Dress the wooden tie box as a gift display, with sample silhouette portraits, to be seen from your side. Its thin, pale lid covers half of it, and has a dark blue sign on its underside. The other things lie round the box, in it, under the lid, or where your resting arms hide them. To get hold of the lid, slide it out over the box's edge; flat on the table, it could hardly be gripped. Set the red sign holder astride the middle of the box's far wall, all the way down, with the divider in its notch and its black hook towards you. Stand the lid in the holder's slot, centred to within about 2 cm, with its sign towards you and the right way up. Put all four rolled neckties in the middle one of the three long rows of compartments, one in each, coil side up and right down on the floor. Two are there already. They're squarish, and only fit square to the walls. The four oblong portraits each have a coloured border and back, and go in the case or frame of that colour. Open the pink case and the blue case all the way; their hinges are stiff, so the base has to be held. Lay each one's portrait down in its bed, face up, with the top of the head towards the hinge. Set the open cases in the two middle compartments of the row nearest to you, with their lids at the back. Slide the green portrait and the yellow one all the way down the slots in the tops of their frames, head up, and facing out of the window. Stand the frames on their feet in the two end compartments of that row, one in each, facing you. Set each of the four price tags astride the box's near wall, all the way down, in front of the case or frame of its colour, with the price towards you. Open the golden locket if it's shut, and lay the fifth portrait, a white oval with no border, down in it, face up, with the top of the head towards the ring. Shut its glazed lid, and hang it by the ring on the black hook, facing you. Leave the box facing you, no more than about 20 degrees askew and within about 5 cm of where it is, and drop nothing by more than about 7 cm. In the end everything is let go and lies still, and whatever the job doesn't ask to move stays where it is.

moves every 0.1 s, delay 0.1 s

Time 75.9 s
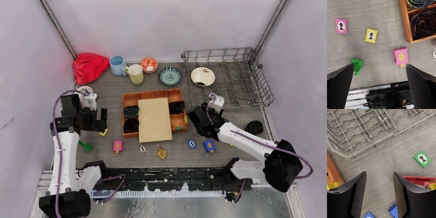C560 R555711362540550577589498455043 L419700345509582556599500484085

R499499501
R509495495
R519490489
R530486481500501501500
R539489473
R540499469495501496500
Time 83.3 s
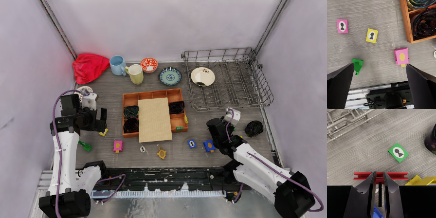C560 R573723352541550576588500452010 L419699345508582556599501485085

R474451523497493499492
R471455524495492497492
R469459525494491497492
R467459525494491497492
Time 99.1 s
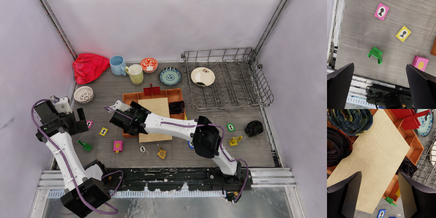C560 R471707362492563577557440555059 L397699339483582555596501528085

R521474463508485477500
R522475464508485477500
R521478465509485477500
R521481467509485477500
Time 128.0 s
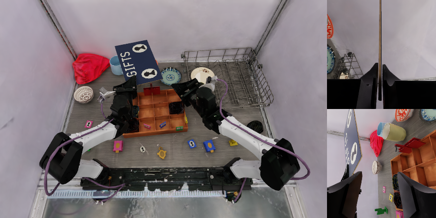C560 R513681380461526588547588495058 L462673393490493599511401495003

R534520479494492478500 L505511505503513521498
R535521477493492478500 L506511504504514522498
R532521478493492480500 L506513504503513521498
R535520477493492479500 L507514504503514522498
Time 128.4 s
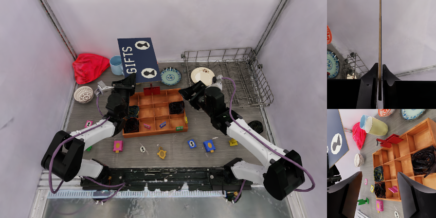C560 R523685376462537585562578494058 L461671396499487599525404488003

R536521476493491478500 L509513503504515523498
R532520478494492480500 L508512503503514521498
R535517477494492479500 L507509503504514522498
R535516475494491478500 L508506504506515522498
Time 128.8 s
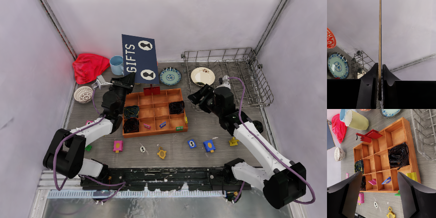C560 R534690372466547581575566494058 L460673398511485598540410482003

R531514478494491480500 L508503504506513519498
R535512478495491479500 L508501506507514520498
R536509478495490478500 L509497506508515522498
R530503481496491482500 L508495504508514519498
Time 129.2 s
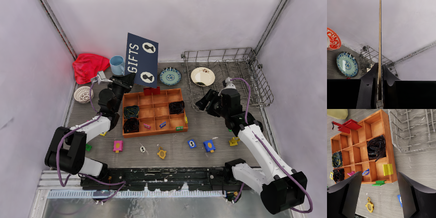C560 R543695367470556577585553494058 L460675400522485596550417476003

R532500481496491481500 L507496505508514520498
R534499480496489479500 L508501505507515522498
R528498483497491483500 L507503505505513519498
R532498480496490482500 L505505506505513520498
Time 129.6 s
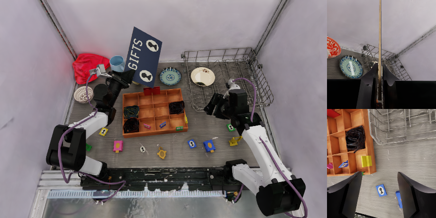C560 R553698363476565572593537497058 L461671402535482592559428463003

R533498478495488480500 L505507505505514522498
R527495481496489484500 L505508505503512519498
R530495477495488483500 L504508506504513520498
R530496473493486482500 L505509505504514522498
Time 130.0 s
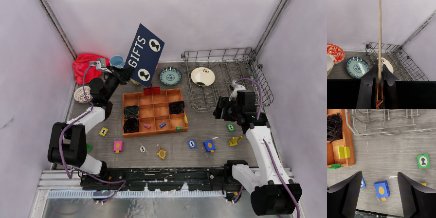C560 R565700358485573567598519502058 L460670405547483586567443452003

R524495475494488485500 L504510505503512519498
R524494474493487486500 L502511506503512520498
R522494471493486486500 L503512506504514522498
R516493477494488490500 L502511508505515525498
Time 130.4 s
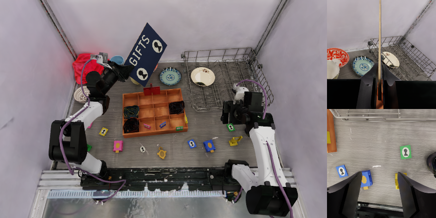C560 R574701352490579561599506509058 L460668407558486580570458442003

R508492483496491493500 L501511509505516527498
R500492489498493497500 L501513507505517527498
R497491493499495499500 L501515507504517527498
R497491495500497499500 L500520506503519526498
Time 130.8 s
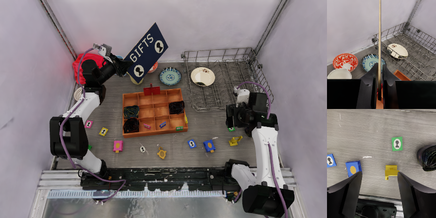C560 R578702348492582557599500515058 L460666412570494571569480431003

R497490495 L500524505502520526498
R497491497 L501531501500524521498
R498495497 L501536498498527517498
R498499498 L502538494495525512498
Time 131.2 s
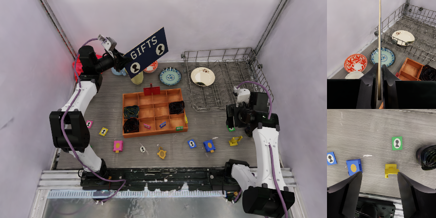C560 R578700348491582557599499517058 L459665416579505561561499421003

L503536491494523509498
L504530488494520505498
L504523487495519503498
L503520488495517502498
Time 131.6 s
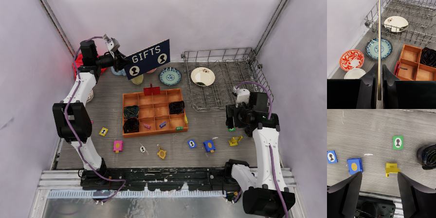C560 R577699347491582556598499518058 L459673417589515544544505410003

L502519489494515501498
L502519488494514500498
L502518486493513500498
L502517486493512499498
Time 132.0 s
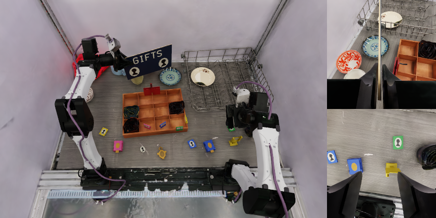C560 R577699347491582556598499518058 L460676418592519534533506406003

L501515487493512499498
L502515486493511498498
L502514486493511497498
L502514485492510497498
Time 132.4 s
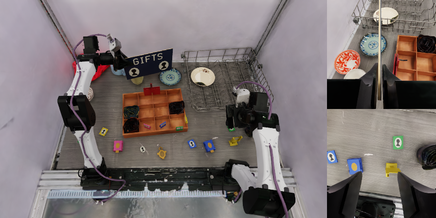C560 R577699347491582556598499518058 L459678418594522527526508404003

L502512486492509496498
L502510486492509496498
L502510484492509496498
L503508485492508495498
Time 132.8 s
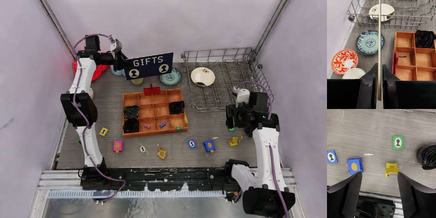C560 R577699347491582556598499518058 L459680419595524522521508403003

L503508484491508495498
L503508483491507494498
L503506484492507494498
L503509482491506493498
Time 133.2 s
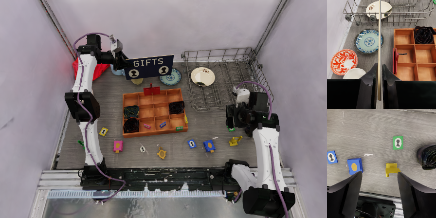C560 R577699347491582557598499518058 L459682419595526518516509402003

L503508483491505493498
L503509483491504493498
L503509485492504493498
L502509486492503493498
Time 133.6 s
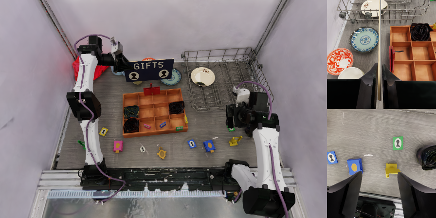C560 R577699347491582557598499518058 L459684417595527514513507401003

L503509487492503492498
L503507488492502492498
L503506488491502492498
L503502489492502492498
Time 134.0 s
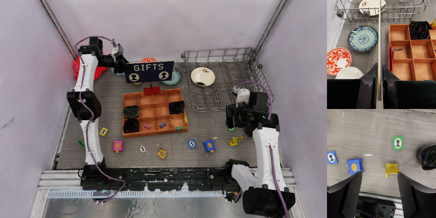C560 R577699347491582557598499518058 L459687416595528513512506401003

L503497490494502492498
L503497490494502492498
L503497490494502492498
L503497492494501493498
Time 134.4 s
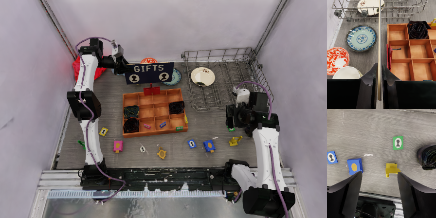C560 R577699347491582557598499518058 L459687416596527512511505401003

L502498494495501494498
L502499496496501496498
L501501497497500498498
hold
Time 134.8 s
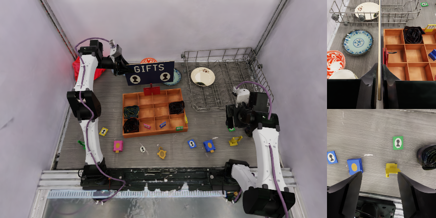C560 R577699347491582557598499518058 L460686414597522510510502401003

hold
L500497500
L500495500
L500494499
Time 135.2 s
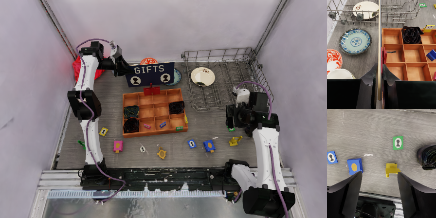C560 R577699347491582557598499518058 L460688414597521510510498401003

L500493499
L500491499
L500491498
L500494499
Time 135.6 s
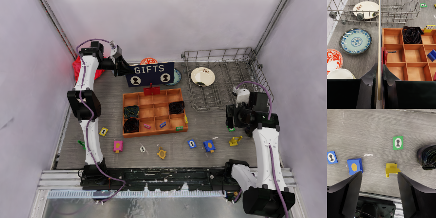C560 R577699347491582557598499518058 L460688414597521510511499401003

hold
L500504500
L500505501
L500505501
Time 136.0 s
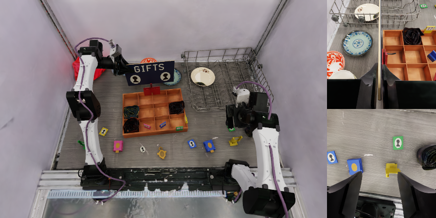C560 R577699347491582557598499518058 L460685414597521511511501401003

L500508498
L500510496
L500512494
L500507494
L500502495503500501498
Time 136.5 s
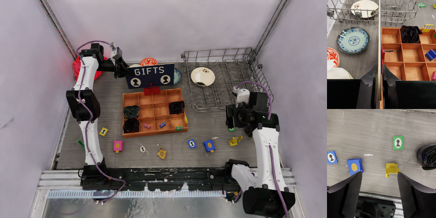C560 R577699347491582557598499518058 L460690412597521510511497401003

L499500495504500502498
L499500497504500502498
L499500498503500502498
hold
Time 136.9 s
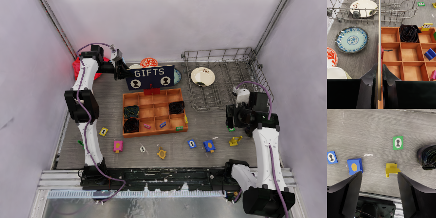C560 R577699347491582557598499518058 L460690411597521510511498401003

hold
hold
hold
hold
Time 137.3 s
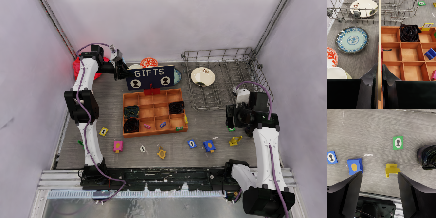C560 R577699347491582557598499518058 L460690411597522510511499401003

hold
hold
hold
hold
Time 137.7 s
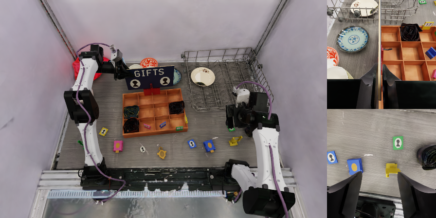C560 R577699347491582557598499518058 L460690410597523510511500401003

hold
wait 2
L502502500
L503504501
L503503500
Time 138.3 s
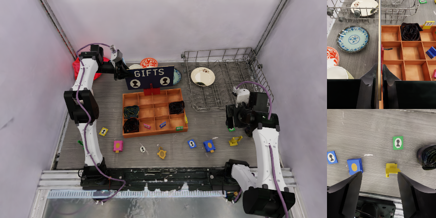C560 R577699347491582557598499518058 L460690410597523510511501401003

hold
L501497500
L501496500
L501497500
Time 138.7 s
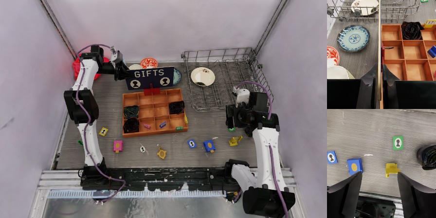C560 R577699347491582557598499518058 L460692411597523511511501401003

L501498500
hold
hold
hold
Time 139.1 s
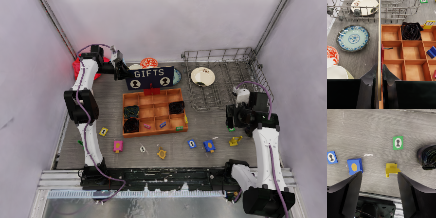C560 R577699347491582557598499518058 L460691411597523511511500401003

L500501500
L501504500
L501506500
L502509499
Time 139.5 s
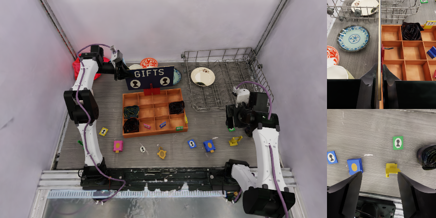C560 R577699347491582557598499518058 L460692411597523511511500401003

L502513500
L501515500
L501515500
L502511500
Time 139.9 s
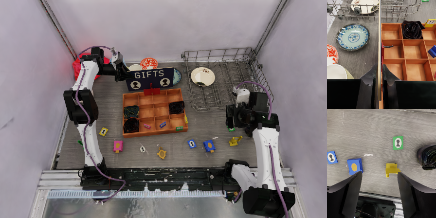C560 R577699347491582557598499518058 L460694411597523511512500401003

L502511500
L501511500
L502512500
L502512500
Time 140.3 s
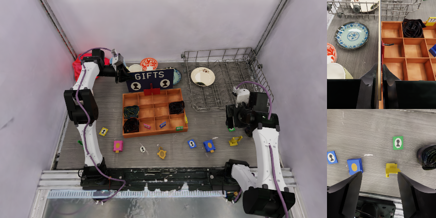C560 R577699347491582557598499518058 L460697411597523511512500401003

L502510500
L502507500
L502504500
L502504500
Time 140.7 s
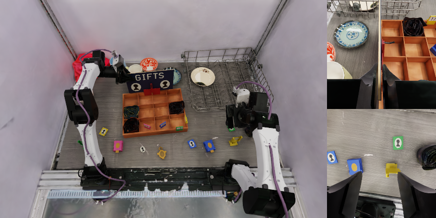C560 R577699347491582557598499518058 L460698411597523511512500401003

L502504500
L501504500
L501503500
L501503500
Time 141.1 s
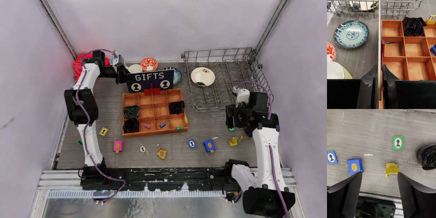C560 R577699347491582557598499518058 L460699411597523511512500401003

L501503500
L500503500
L499503500
L499503500
L500503500
L500503500
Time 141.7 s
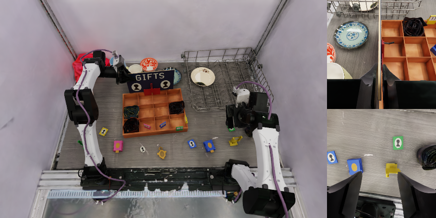C560 R577699347491582557598499518058 L460699411597523511511501401003

L500503500
L500503500499500499534
L499503500499500499534
L499502500499500499528
hold
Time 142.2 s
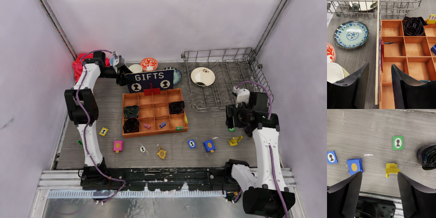C560 R577699347491582557598499518058 L460699411597523511511501401035

hold
hold
hold
hold
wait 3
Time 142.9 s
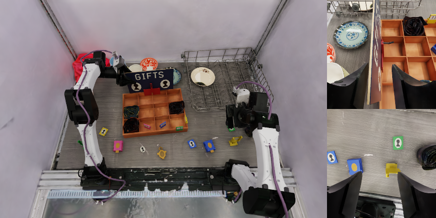C560 R577699347491582557598499518058 L460699411597523511511501401036

hold
L501497500
L501497500
L501497501
L501497501
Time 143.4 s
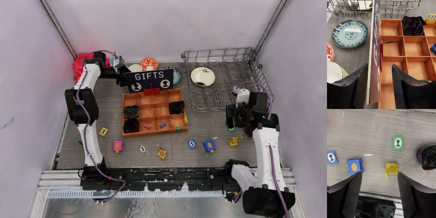C560 R577699347491582557598499518058 L460700410597522511511500401036

L500497501
L500498501
L500498501
L500498501
L488493503501495501500
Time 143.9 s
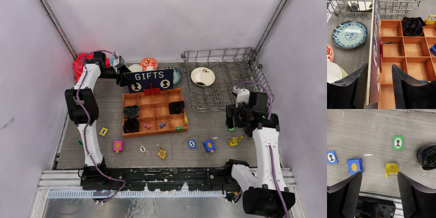C560 R577699347491582557598499518058 L460700410597522510511500401036

L477488505501490501500
L466483502501486501500
L455475499502482501500
L464474501505485502500
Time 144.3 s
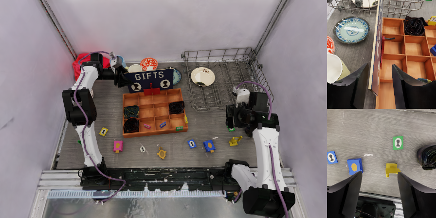C560 R577699347491582557598499518058 L457701411597521515516496401036

L465474499503484504500
L465480497500483505500
L471490496498485505500
L476496492492485508500
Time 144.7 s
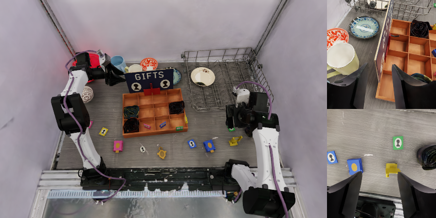C560 R577699347491582557598499518058 L445693409593520530531496405036

L482500489487485510500
L489505481481486511500
L491508473477485512500
L493510468474485513500
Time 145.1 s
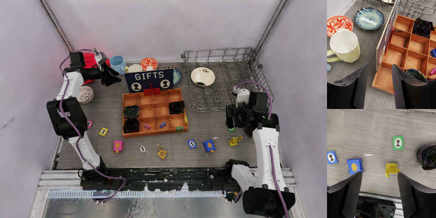C560 R577699347491582557598499518058 L441691407588528538542489410036

L493513465473485513500
L497517463472485514500
L501520461472486515500
L506523460472486516508
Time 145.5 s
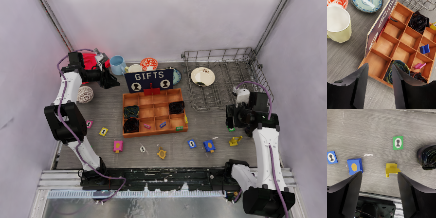C560 R577699347491582557598499518058 L440692400581544539554473420036

L507524460473486516508
L507526461475485518514
L507526462476484519508
L508527463478482520513
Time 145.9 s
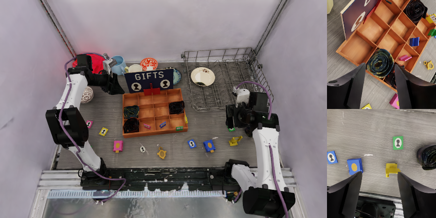C560 R577699347491582557598499518058 L444696391573559534562463431045

L507527464480481521508
L505527465482479522514
L502525468485477522509
L499524470488475523515
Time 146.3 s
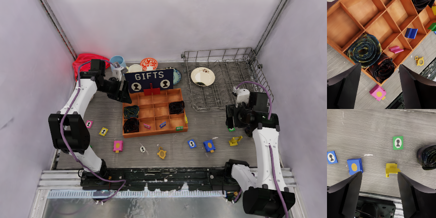C560 R577699347491582557598499518058 L452704379558577526577460450063

L497523471491474523509
L494521475496473524510
L492519477499473524500
L489518480502472524500
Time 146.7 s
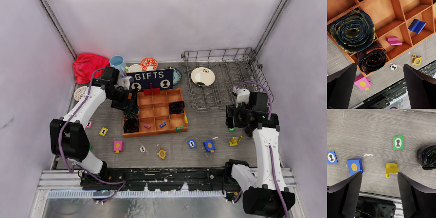C560 R577699347491582557598499518058 L456710367538589523590469470077

L487516482505472523500
L485511491506477518500
L483509493509477517500
L483507497511478516500
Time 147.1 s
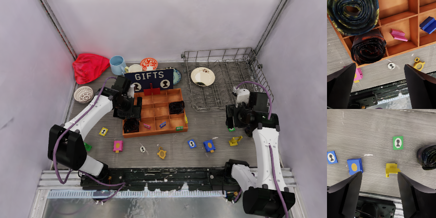C560 R577699347491582557598499518058 L457714359520594527598483487078

L483508494511480516500
L485508497510484513500
L484508503510487511500
L484509505509489509500
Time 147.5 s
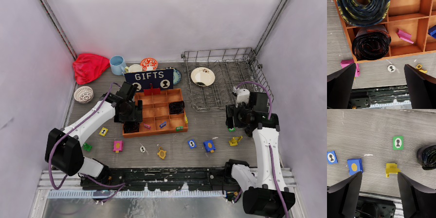C560 R577699347491582557598499518058 L457716356507595532600492501078

L485510505509492509500
L487509504509493508500
L487508504509494508500
L488504505509495507500
